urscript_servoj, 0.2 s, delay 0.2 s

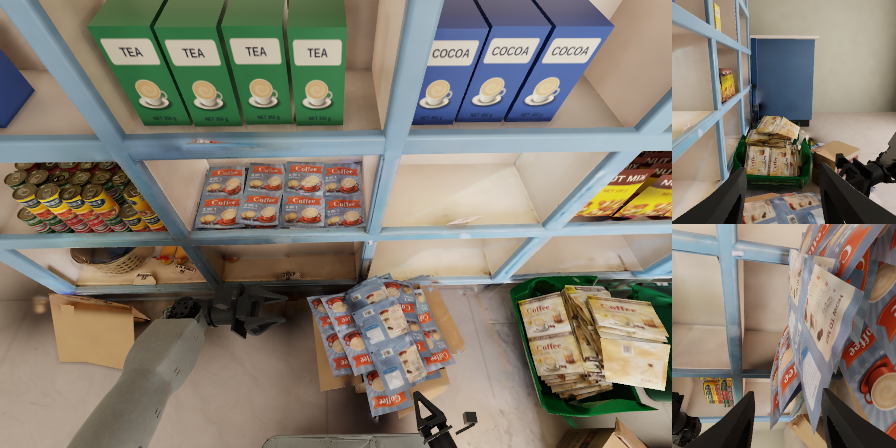R joints 33 2 -5 70 -64 -12 51, 257 -164 -102, 92 37 -12, -7 -15 -99, 41. L joints -5 30 -15 -78 42 -24 88, 401 161 149, -2 -98 19, -100 2 0, 45. Torso joints -428. Base. Camera 159 58 833, 56 -2 -83, -1 -100 2
servoj([0.5708, 0.0298, -0.0948, 1.2200, -1.1128, -0.2127, 0.8888]) # right
rq_move(140) # right
servoj([-0.0867, 0.5277, -0.2651, -1.3699, 0.7268, -0.4113, 1.5373]) # left
rq_move(128) # left
set_torso([-0.428])
set_base([0.000, 0.000, 0.0000])

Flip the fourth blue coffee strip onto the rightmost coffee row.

servoj([0.4852, 0.0213, -0.0567, 0.9885, -1.2437, -0.1875, 1.0545]) # right
rq_move(136) # right
servoj([-0.0792, 0.5561, -0.2860, -1.3674, 0.7540, -0.4272, 1.5148]) # left
rq_move(124) # left
set_base([0.000, 0.000, -0.0016])
